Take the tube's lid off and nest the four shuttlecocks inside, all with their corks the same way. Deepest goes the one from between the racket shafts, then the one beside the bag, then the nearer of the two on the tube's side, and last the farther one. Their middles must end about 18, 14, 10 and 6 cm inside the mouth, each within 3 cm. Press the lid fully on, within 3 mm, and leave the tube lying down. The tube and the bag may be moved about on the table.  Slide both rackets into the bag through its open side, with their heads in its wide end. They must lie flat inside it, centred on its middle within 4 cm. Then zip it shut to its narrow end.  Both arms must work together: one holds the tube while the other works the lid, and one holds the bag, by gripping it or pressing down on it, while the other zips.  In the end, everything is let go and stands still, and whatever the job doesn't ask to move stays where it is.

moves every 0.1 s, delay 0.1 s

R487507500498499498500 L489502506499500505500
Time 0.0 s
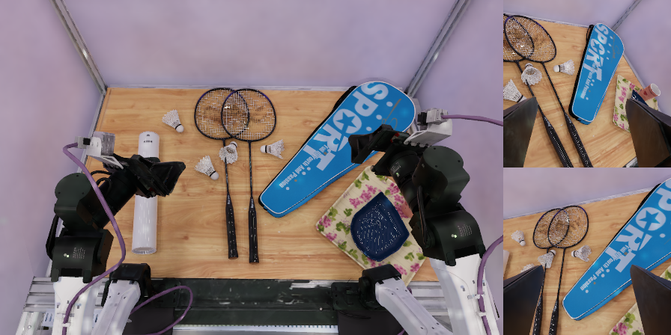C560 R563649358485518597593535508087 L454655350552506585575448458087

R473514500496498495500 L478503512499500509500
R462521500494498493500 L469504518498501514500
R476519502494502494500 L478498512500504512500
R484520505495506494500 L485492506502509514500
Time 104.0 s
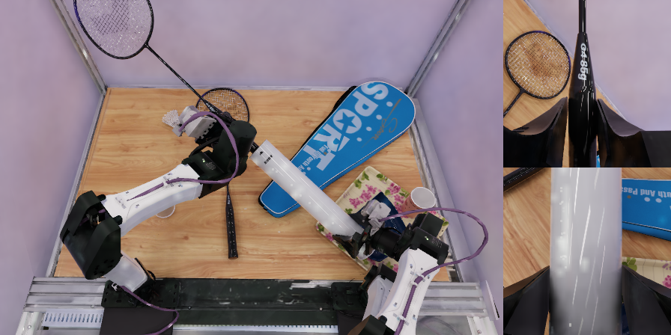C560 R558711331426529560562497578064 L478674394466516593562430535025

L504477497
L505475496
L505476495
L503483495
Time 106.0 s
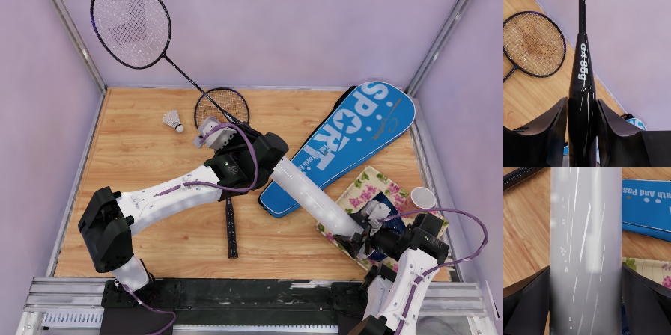C560 R558711331426529560562496578064 L491674386467518593561429536025

L504494492503498501490
L502493494503498502490
L500492495503498502490
L500492495503498502490
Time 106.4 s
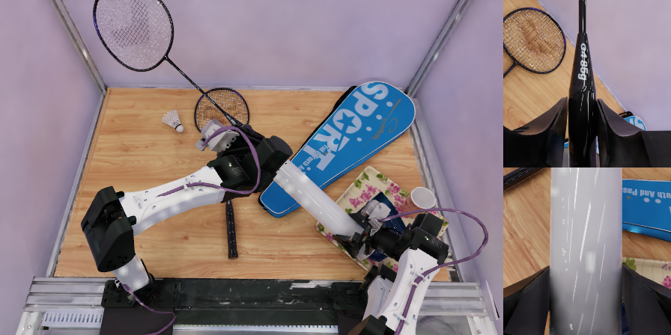C560 R558711331426529560562496578064 L492675385467519593561429536025

L500492495503498502490
L500492495503498502490
L500493496502498502490
L500495498
L500496499
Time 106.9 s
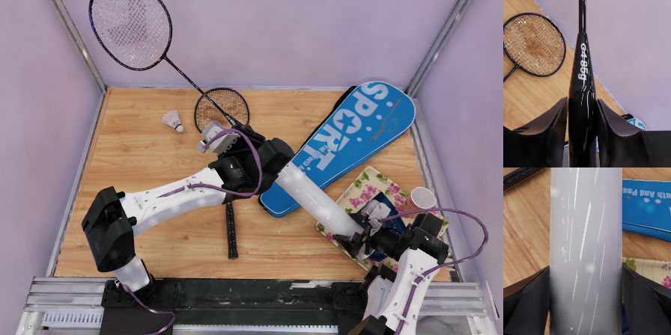C560 R558711331426529560562496578064 L492673383465516592562430536025

L500497500
L500498500
hold
hold
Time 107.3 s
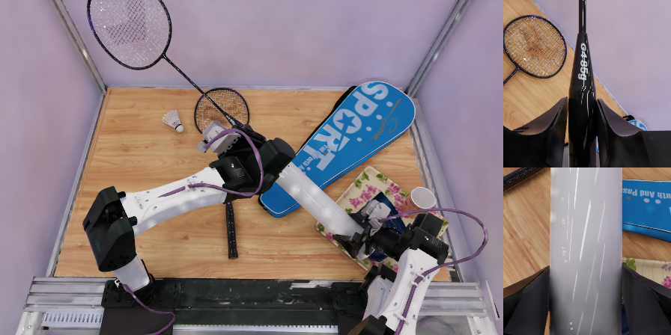C560 R558711331426529560562496578064 L492673383465516592562431536025

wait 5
L489495509
L478491518
L479492517
L470490521
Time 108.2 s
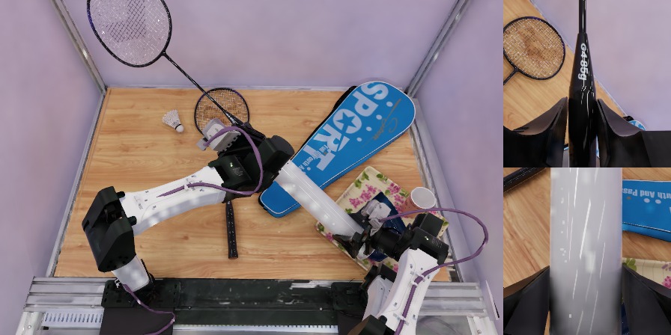C560 R558711331426529560562497578064 L490671385464515592562430535025

L468492522
L466493526498504500490
L463491529498504501490
L464489518497507505490
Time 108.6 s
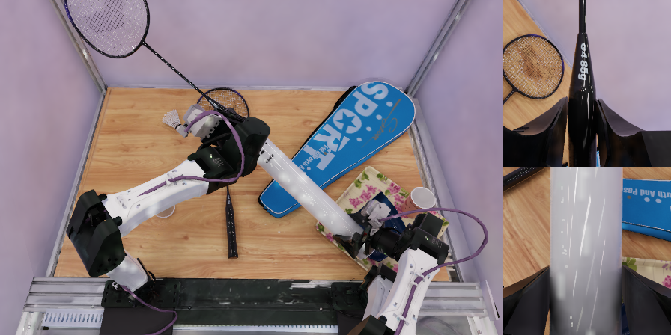C560 R558711331426529560562497578064 L480666393461515591558428536025

L465489506497511508490
L471492497496512510490
L475502485496514510490
L478514478495515511490
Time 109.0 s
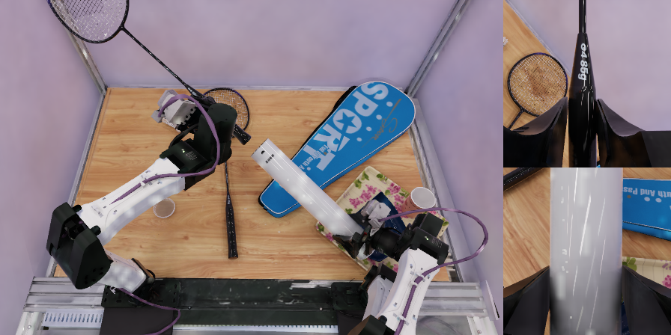C560 R558711331426529560562497578064 L467658394464513592562429534025

L481529473493515513490
L482533472492515513490
L484533472493516512490
L486535472493516511490
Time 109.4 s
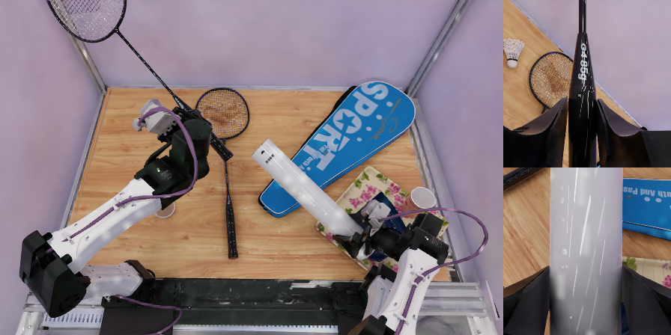C560 R558711331426529560562497578064 L459664385472515595571437531025

L488539472492517512490
L492542472491518513490
L498539480492516512490
R512503509497503498490 L501541482491516513490
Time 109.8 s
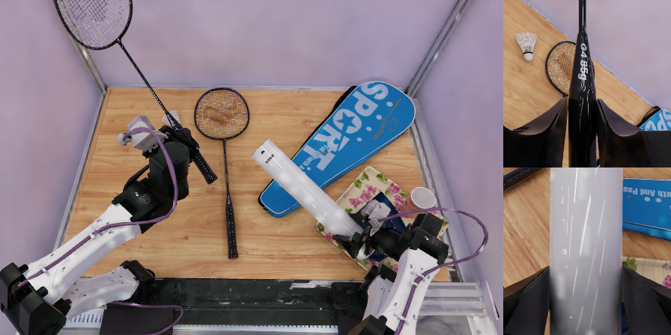C560 R558711331426529560562497578064 L454669376481516597578442525025

R524507518493506495490 L503542484490517514490
R527507521492507493490 L503541485490516513490
R537501525493510490490 L504542484490517513490
R544493527495512489490 L506542483490518513490
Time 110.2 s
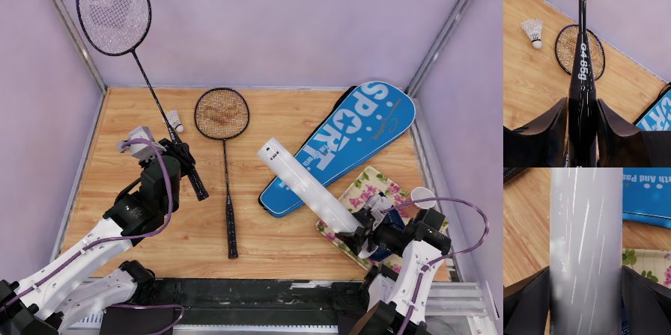C560 R561714334428535560564503576064 L454676371490520597584450519025

R541491524497511491490 L507541486491516512490
R542485519498512493490 L507542485490517513490
R541480514500511494490 L508541485491517513490
R536477510501510495490 L507539487491516512490
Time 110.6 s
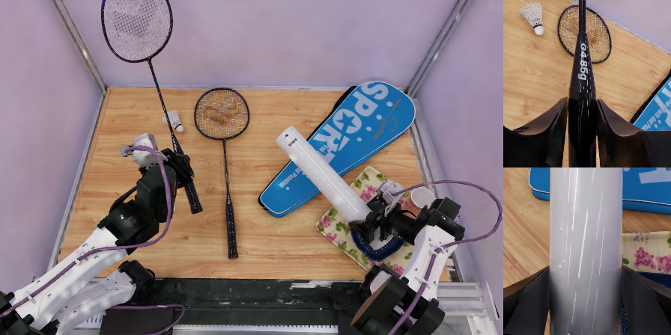C560 R572711340436542565573505568064 L454682367499525597590458512025

R535473509502509495490 L507539487491516511490
R532474506502509496490 L507538488492516511490
R528476504501508497490 L507535489492514510490
R531474505501509497490 L507536490493515510490
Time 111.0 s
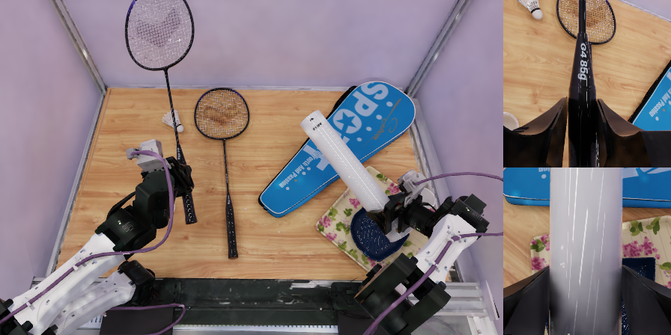C560 R584705344445542572580503560064 L455689364506531595594466505025

R532473505501509498490 L508536491493515510490
R529475504501509499490 L507535492493515509490
R519482502501506498490 L508536493493516510490
R507490500501502499490 L508536493493517510490
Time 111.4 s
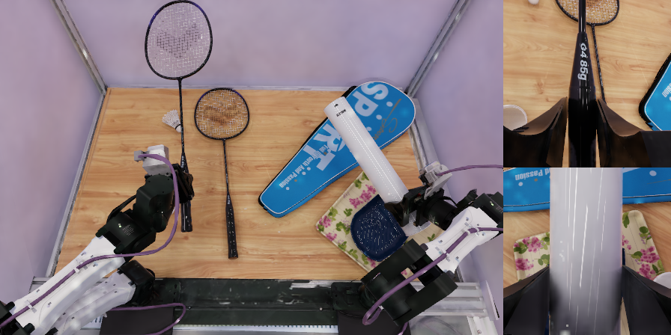C560 R594698346453542578586502551064 L456695361513537592596473497025

R501493499 L509539494492519510490
R501494499 L511541495492520511490
R502493500502501497490 L512541498492521510490
R503493501502501497490 L513541500493522510490
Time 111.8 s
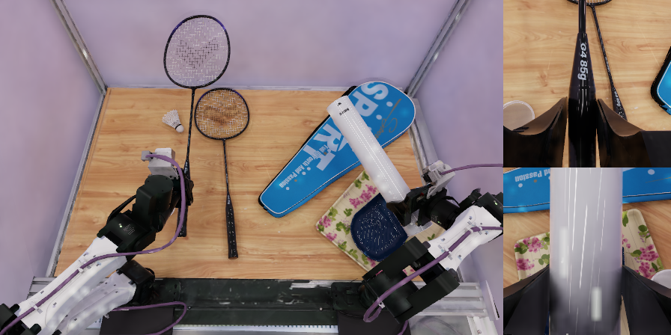C560 R594698345452542577586504551064 L456702360520544587598482487025

R503493501502501497490 L514539504494523509490
R502494501502501498490 L515535507496523508490
R501497500 L516531509497524507490
L517528511499524505490
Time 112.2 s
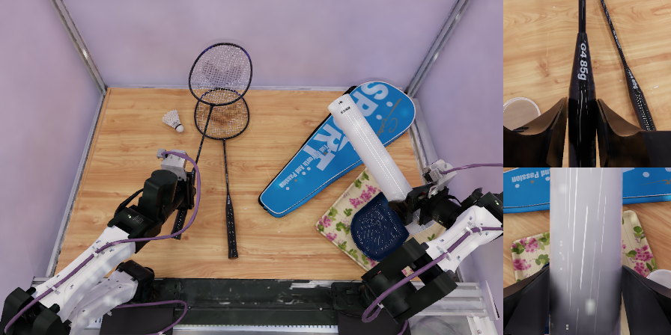C560 R594696346454542578586501551064 L457713362525555580597490477025

L517528512499524505490
L517528513499524505490
L516526513499524504490
L516523514500523504490
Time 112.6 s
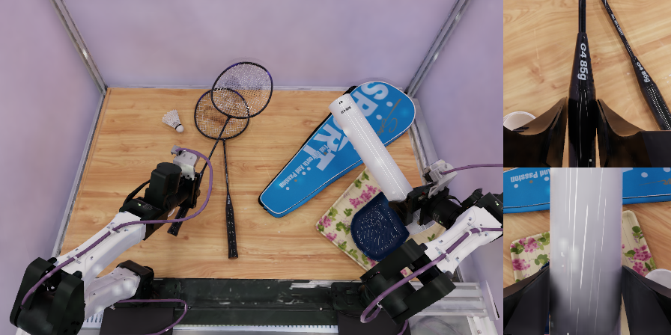C560 R594696345454542578586500550064 L459724365532565569592496461025

L517515516502522502490
L520508518504520500490
L523503521505518499490
L524502521505516498490
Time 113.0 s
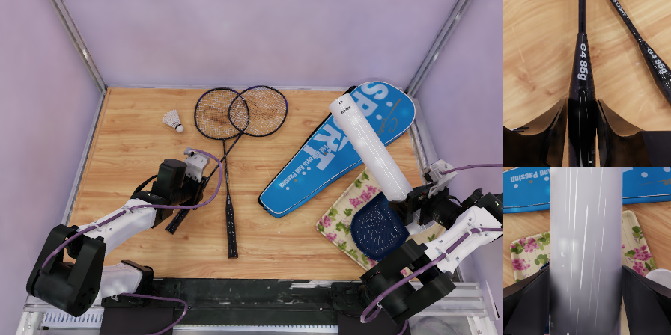C560 R594696345454542578586500550064 L460732367535571561587499450025

L523502519504514497490
L523501516504513496490
L521500511503511496490
L519501508503510496490
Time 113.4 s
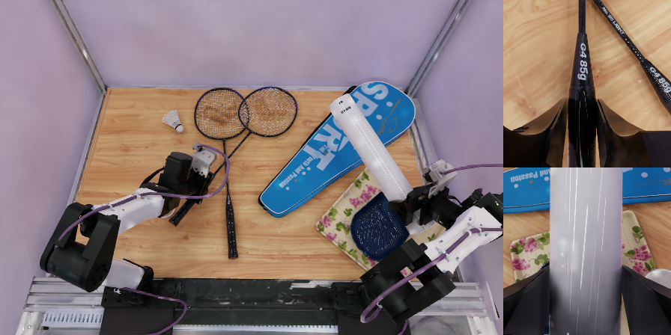C560 R594696345454542578586500550064 L463734373538572559584501445025

L519501505502510496490
L519502504501509496490
L519502504501509496490
L518503502501509497490
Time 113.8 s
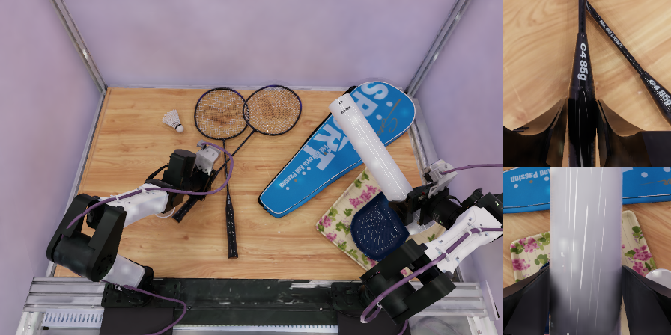C560 R594696345454542578586500550064 L466735375539571559583502444025

L515503500501509497490
L512502498500508497490
L510501497500507497490
L510501497500507497490
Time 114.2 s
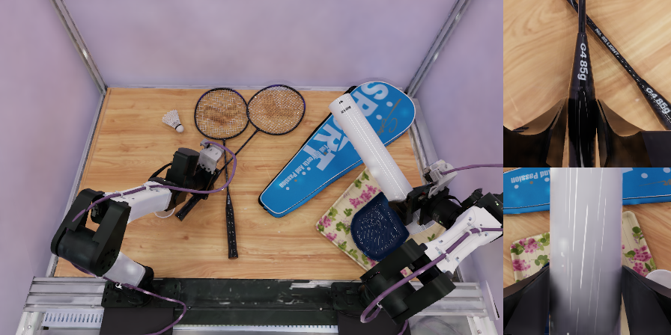C560 R594696346454542578586500550064 L467736376539571558582502442025

L509501496500507497490
L509501496500507497490
L509501496500507497490
L508500497500506497490
L506500498501504497490
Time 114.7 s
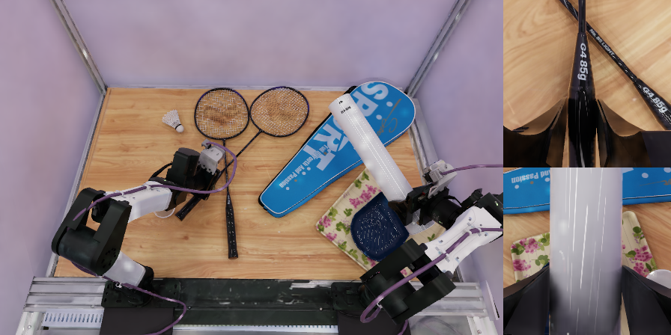C560 R594696345454542578586501550064 L469736376543571556579500439025

L504499499501502498490
L502499500
L500500500
L498501499
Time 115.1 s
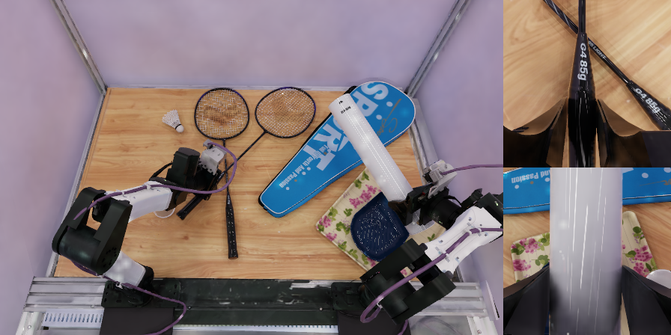C560 R594696345454542578586501550064 L470736376545570556578500437025

L498502498
L498502498
L498502498
L498503497
L498503497
L498502498
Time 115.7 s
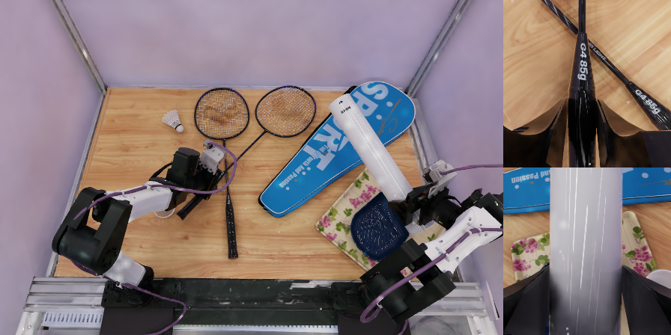C560 R594696345454542578586501550064 L470736376546570556578500437025

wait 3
L500500502499500499490
L502501504498500497490
L503503505497500496490
L505504506496501495490
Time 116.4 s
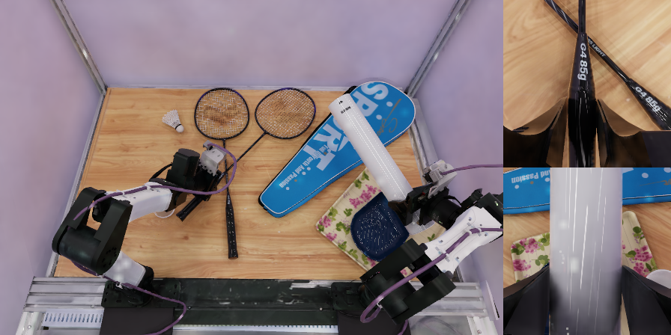C560 R594696345454542578586501550064 L470737375546570555577499437025

L506503508495501494490
L506501511496501494490
L505499511497501495490
L504497509498501497490
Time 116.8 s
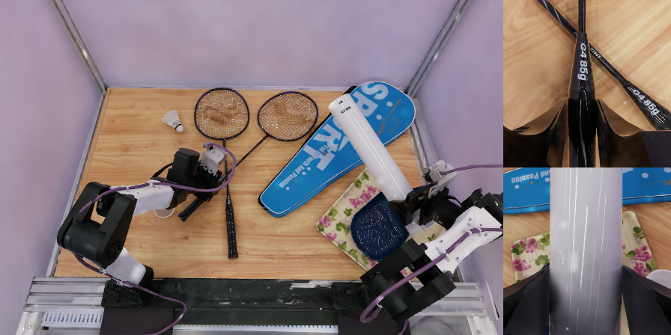C560 R594696345454542578586501550064 L471739375549570552576494436025

L502496507
L502496507
L501496507
L501496507
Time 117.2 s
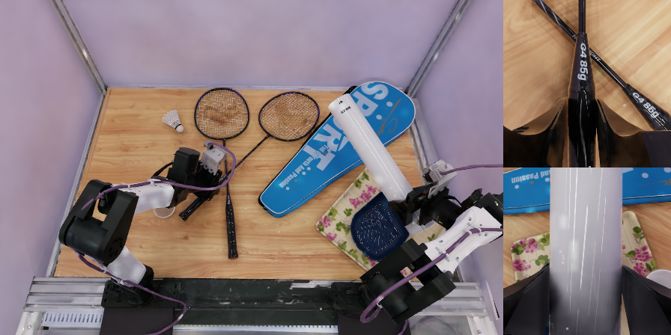C560 R594696345454542578586501550064 L472739376550570551576492436025

L501496506
L500498503
hold
hold
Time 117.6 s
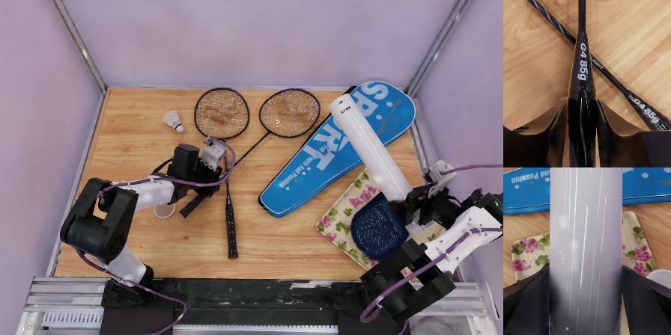C560 R594696345454542578586501550064 L472738378551570551576491435025

hold
hold
hold
hold
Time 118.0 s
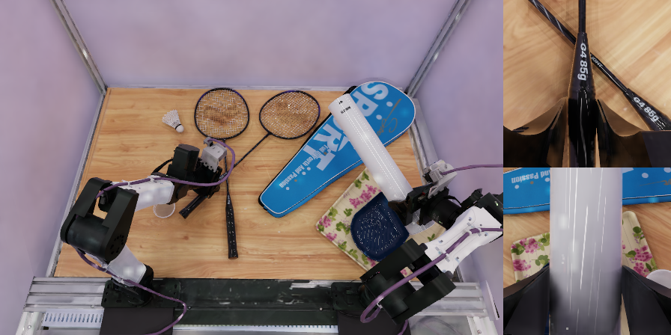C560 R594696345454542578586501550064 L472738377551570550576491435025

L501500503
L501501505501501500490
L502501505
L501499504
L503499505501502501490
L506499507501503501490
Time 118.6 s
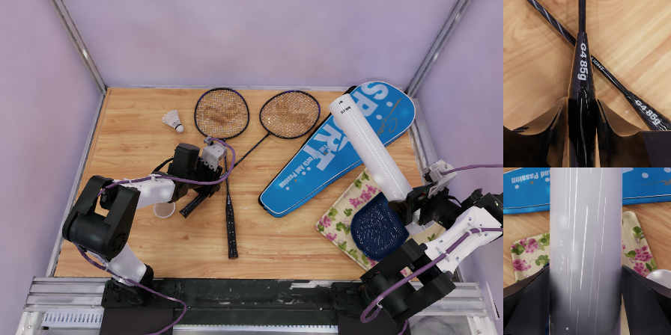C560 R594696345454542578586501550064 L472739378551570549576490435025

L508499510501504501490
L509499509501505500490
L507500504501505500490
L505500501501504500490
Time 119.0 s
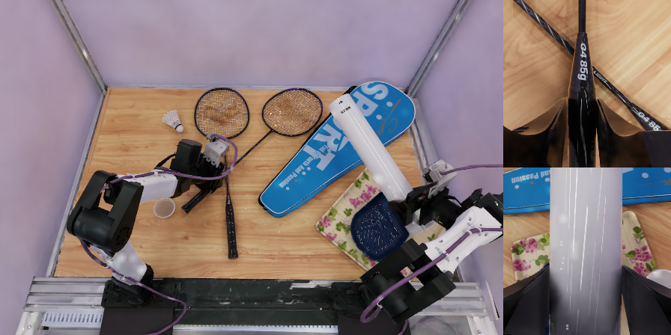C560 R594696345454542578586501550064 L474738382552570549574490434025

L504498500501504501490
L504497502501504501490
L504496504501504501490
L505496504501505500490
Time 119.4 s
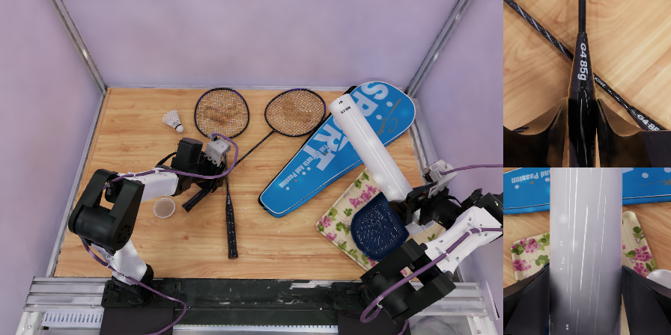C560 R594696345454542578586501550064 L475738382553570548573490433025

L503498502501504500490
L502499500500503501490
L503500503500504501490
L505500506500505501490
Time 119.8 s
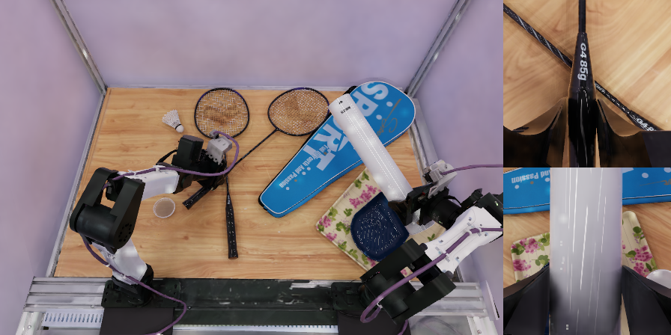C560 R594696345454542578586501550064 L476737383555570547572490431025

L506500508501506501490
L504500505501505501490
L504500504500504500490
L504500504500504500490
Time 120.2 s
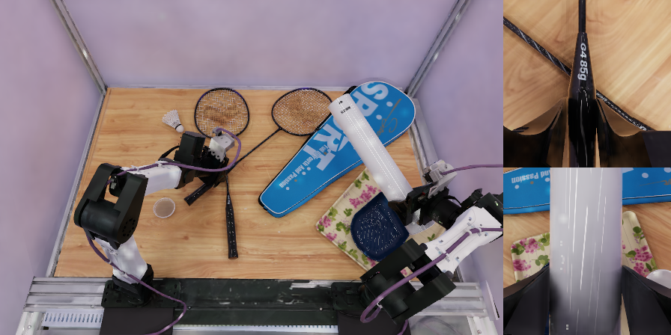C560 R594696345454542578586501550064 L477737385556570545569491429025

L506500506500505500490
L505500506501505501490
L504500503500504501490
L502499500500503501490
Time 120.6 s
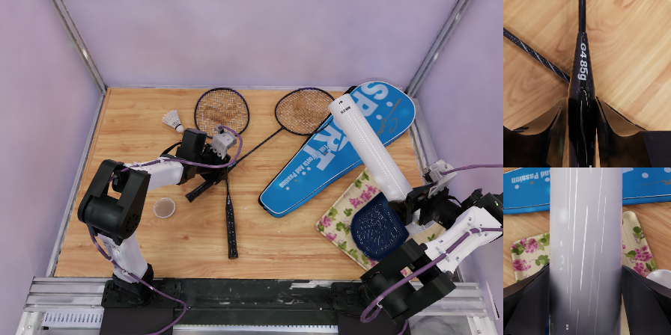C560 R594696345454542578586501550064 L479737388557570544568490427025

L501500498
L501500498
hold
hold
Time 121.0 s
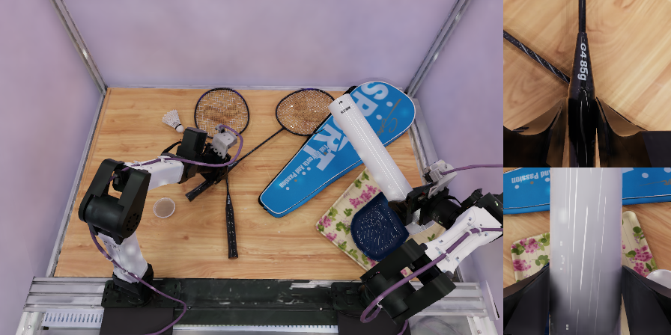C560 R594696345454542578586501550064 L479737388557570543567490426025

hold
hold
hold
hold
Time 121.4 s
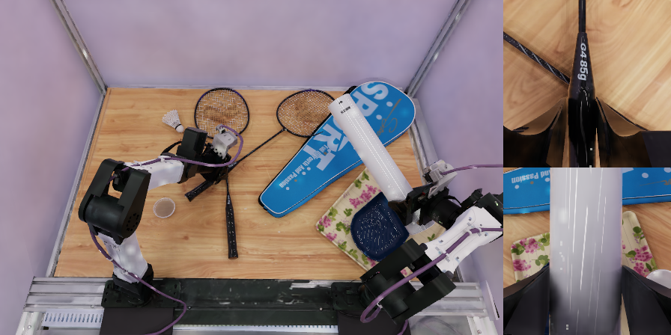C560 R594696345454542578586501550064 L479737387557570542566491425025

hold
L508500506501503499490
L516500512501506499490
L523500518501508499490
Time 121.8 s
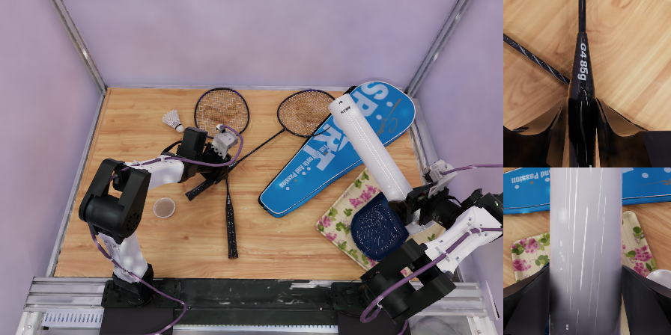C560 R594696345454542578586501550064 L480737389558570542565491424025

L526501518500509499490
L528501514500509500490
L530501511499510500490
L532501508499509500490
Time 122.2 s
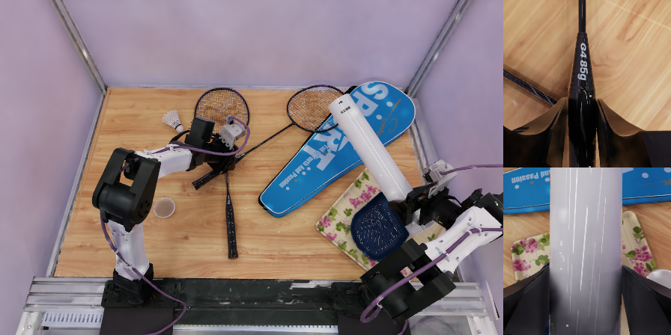C560 R594696345454542578586501550064 L486737397561569539560492421025

L533502508499509499490
L533502506499507499490
L534502505499507499490
L534502504499506499490
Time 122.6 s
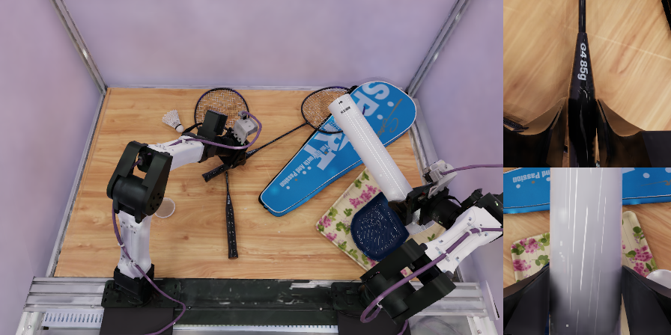C560 R594696345454542578586501550064 L494737401564569535555491417025

L534501505499505499490
L534500506500505499490
L534500506500504499490
L535500505500504499490
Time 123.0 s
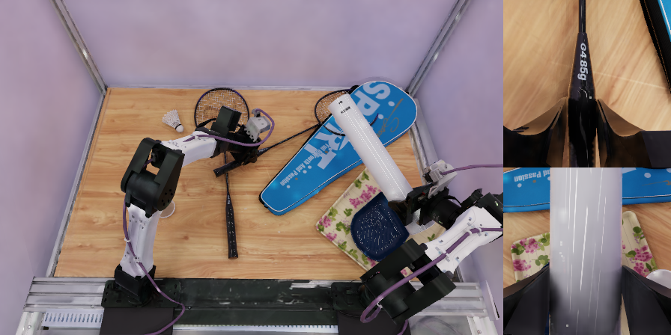C560 R594696345454542578586501550064 L504738404566569531550491414025

L535500504499503499490
L535501503
L532503500498501500490
L523504498
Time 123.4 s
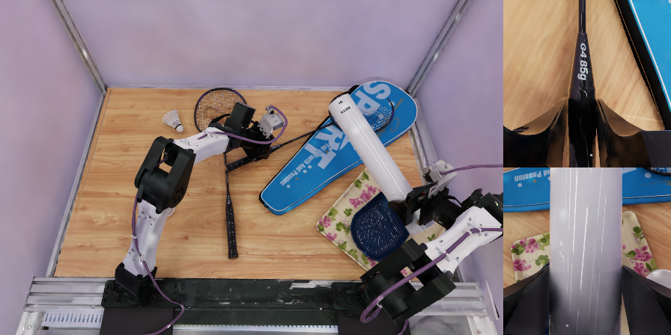C560 R594696345454542578586501550064 L514738407568567529545492411025

L519504498
L516504499
L515504501499498500490
L514504500
